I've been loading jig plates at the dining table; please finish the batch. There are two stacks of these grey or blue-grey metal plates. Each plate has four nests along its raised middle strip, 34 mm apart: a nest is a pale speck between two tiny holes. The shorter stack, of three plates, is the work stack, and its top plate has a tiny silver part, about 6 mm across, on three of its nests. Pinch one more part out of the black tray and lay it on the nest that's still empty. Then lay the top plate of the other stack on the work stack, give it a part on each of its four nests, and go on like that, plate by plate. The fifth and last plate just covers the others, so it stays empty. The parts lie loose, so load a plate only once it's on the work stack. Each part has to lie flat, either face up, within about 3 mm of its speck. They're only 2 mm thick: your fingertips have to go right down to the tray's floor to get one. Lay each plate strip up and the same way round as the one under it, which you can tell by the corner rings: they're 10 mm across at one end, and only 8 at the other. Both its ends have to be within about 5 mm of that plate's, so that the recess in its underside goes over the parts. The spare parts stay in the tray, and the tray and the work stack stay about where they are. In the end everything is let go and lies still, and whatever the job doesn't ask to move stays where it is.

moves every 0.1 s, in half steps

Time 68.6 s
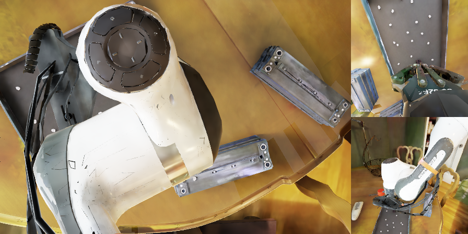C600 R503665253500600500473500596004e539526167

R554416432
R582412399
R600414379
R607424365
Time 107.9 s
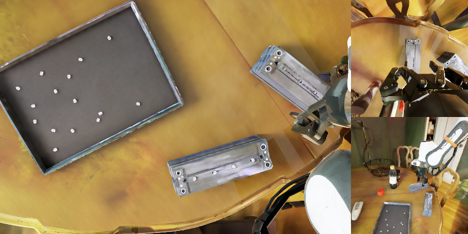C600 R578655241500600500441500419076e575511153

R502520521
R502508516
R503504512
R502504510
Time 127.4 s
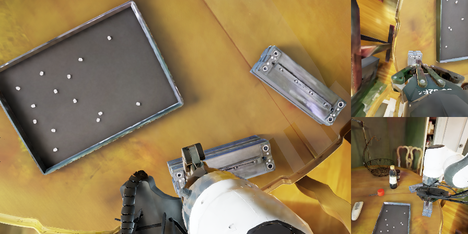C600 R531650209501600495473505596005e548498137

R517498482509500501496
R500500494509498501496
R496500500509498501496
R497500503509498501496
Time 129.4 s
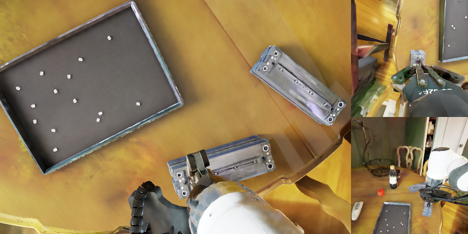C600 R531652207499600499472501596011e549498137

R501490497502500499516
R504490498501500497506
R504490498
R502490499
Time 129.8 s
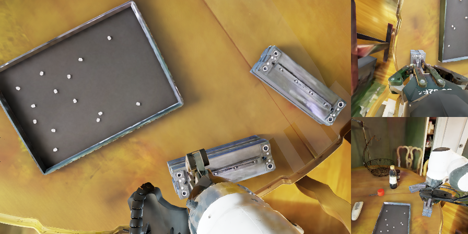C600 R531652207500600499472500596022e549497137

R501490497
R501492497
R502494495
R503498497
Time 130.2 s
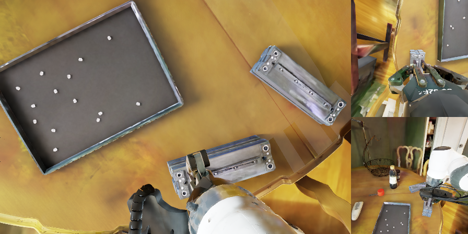C600 R531651207500600500472500596022e549497136

hold
R501494497
R500486500
R498472501
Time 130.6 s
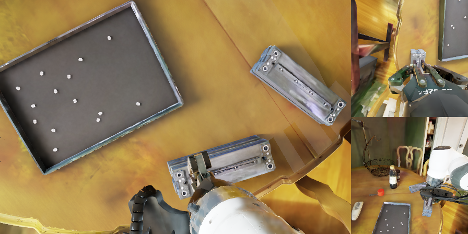C600 R532650207501600500472501596022e549496135

R498460501
R459464526
R419472546
R381496568
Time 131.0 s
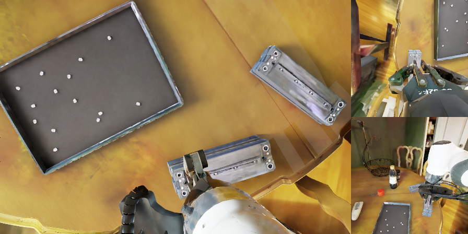C600 R527644209502600501472500596022e548495133

R362520585
R357546593
R361566598495500504500
R362582602494502502500
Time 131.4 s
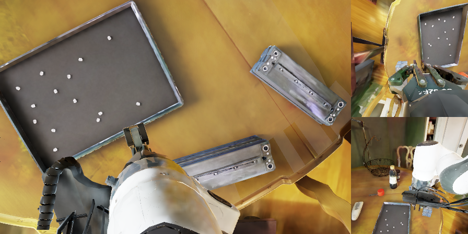C600 R508645219501600502472499596022e542500140

R365588603494502502500
R366598600
R369606597
R405598580
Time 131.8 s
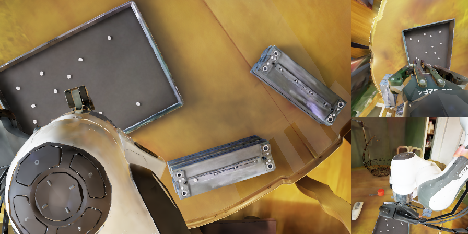C600 R490654230500600501472499596022e534511153

R440588564
R470572547
R485558537
R490546528
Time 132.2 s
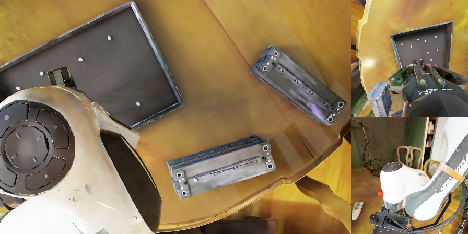C600 R485661236501600500472500596022e530519160

R488540522
R488536518
R489534515
R490534513
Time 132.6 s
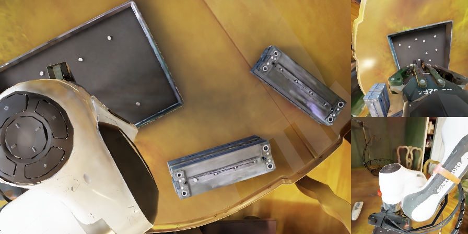C600 R485663237500600500473500596022e530520161

R490532513
R491530510
R491530510
R492528507
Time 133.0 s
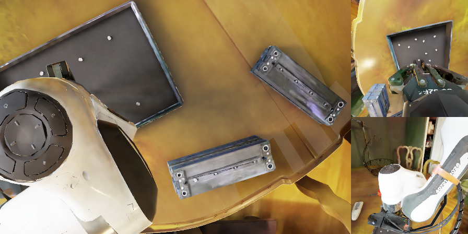C600 R485663237500600500473500596022e530521161

R492528507
R492526507
R494520507
R496510506
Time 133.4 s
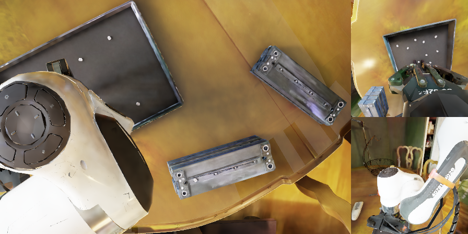C600 R484666238501600500473501596022e529524163

R497502503
hold
hold
R500500496
R500500496
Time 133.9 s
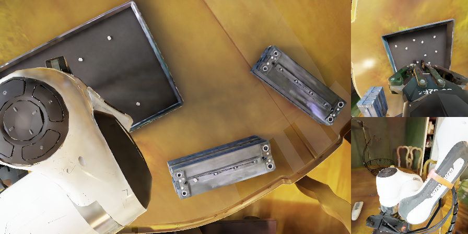C600 R484666239500600500473500596022e529524163

R500500496498500501478
R500500496498500501478
R500500496498500501482
R500500496498500501492
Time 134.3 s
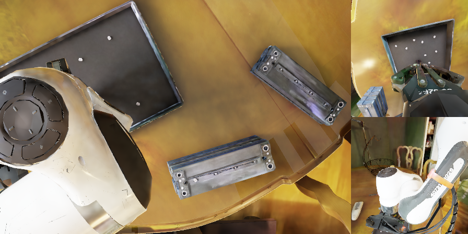C600 R484666239501600500473501596005e529524163

R500500496
R500500496
R500500496
R500500496
R500500496
R500500496
hold
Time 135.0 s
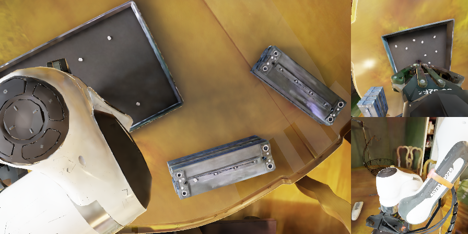C600 R484666239500600499473501596005e529524163

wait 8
R501492497
R501486497
R501470497
R501456497
R534436484
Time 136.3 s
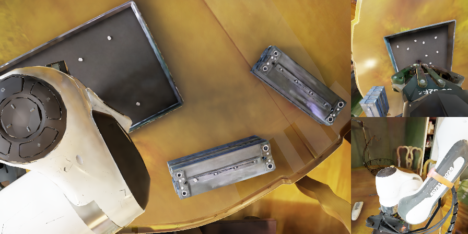C600 R483666238501600498473503596005e530523163

R568416472
R606410452
R629410436
R638418424
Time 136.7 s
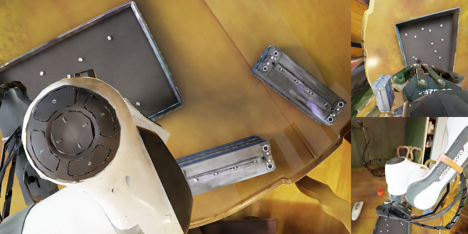C600 R497658233501600496473504596005e536515157

R636424421507498501496
R633432419508498503496
R632436420510498503496
R632440422510498503496
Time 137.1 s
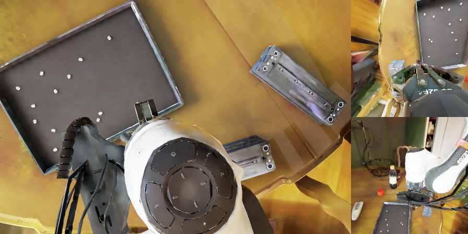C600 R516652223501600495473505596005e544504148

R633442424510500503496
R632454426510500503496
R633464428512500502496
R594482451511500500496
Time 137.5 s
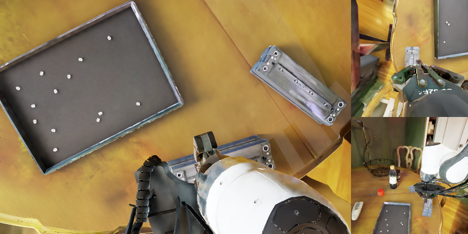C600 R535649212500600494473505596005e550498138

R555496471511498500496
R519502492511498500496
R504504505511498500496
R502504510511498500496
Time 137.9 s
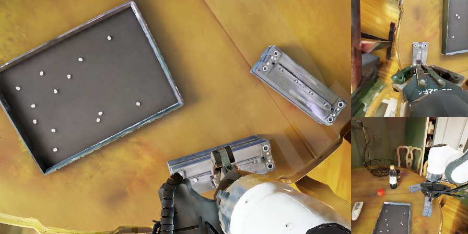C600 R540650208500600495473505596005e551497136

R502504514509498501496
R502502514509498501496
R502500516508498499496
R502496516508500499496
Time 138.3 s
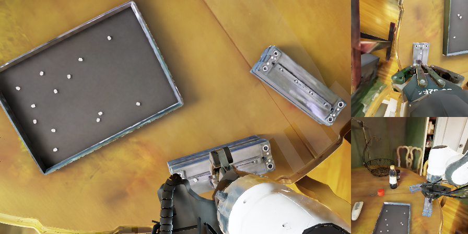C600 R540652207500600495473504596005e551497137

R505494517508500499496
R503492518510500498496
R503492518510500498496
R503494514508500499496
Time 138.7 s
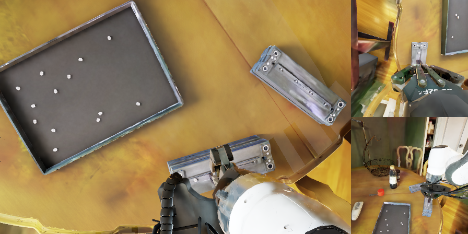C600 R540651209499600498472502596005e551498138

R503496507
hold
hold
R498498496
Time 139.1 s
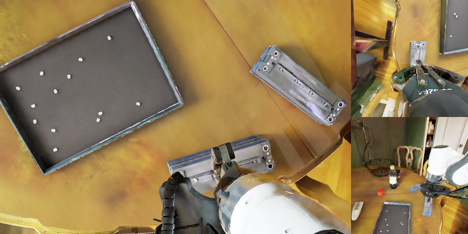C600 R540651210500600499472501596005e551498138

R499496498
R501496497
R502496499
R502496499
R502496499
R502496499
R502496499
hold
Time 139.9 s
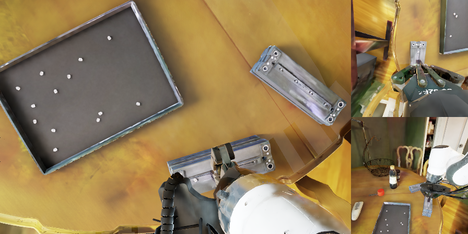C600 R540651210500600500473500596005e551497137

hold
hold
hold
hold
hold
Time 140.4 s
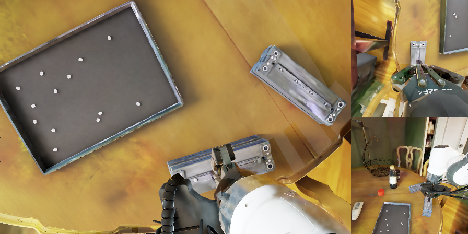C600 R540651210500600500473500596005e551497137

R500500500500500500518
R500500500500500500518
R500500500500500500516
R500500500500500500506
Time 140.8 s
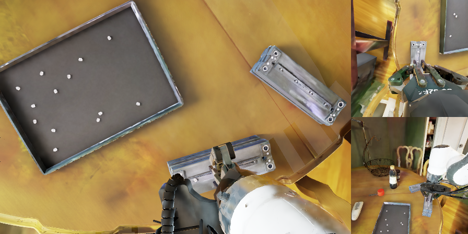C600 R540651210500600500473500596023e551497137

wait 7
R500492500
R500486500
R499472498
R501460497
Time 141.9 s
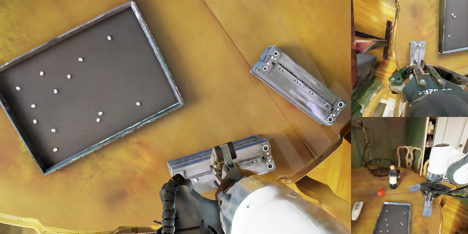C600 R540649210500600500473500596022e551497136

R472462531
R442468565
R415488598
R395510619
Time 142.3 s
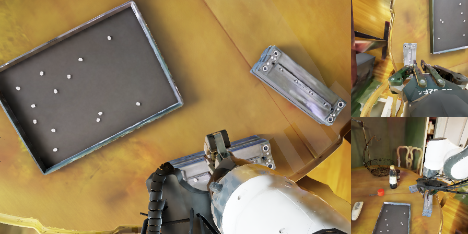C600 R534643217500600502473498596022e550496135

R389536630
R391556635494500500500
R393570639494500500500
R393574641494500500500
